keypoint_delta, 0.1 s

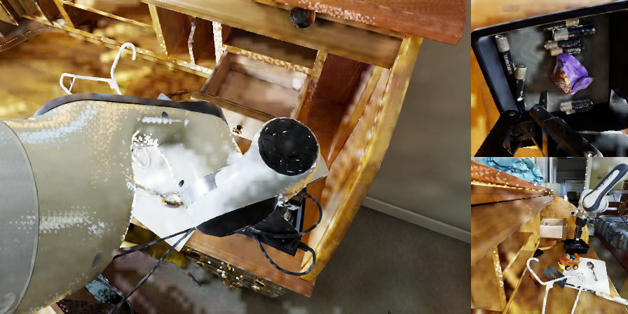R 57 623 228, 0 98 19, -93 -7 36, 63. Camera 700, -1 89 46, 100 1 0

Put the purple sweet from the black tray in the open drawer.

R497501499505500497497500501
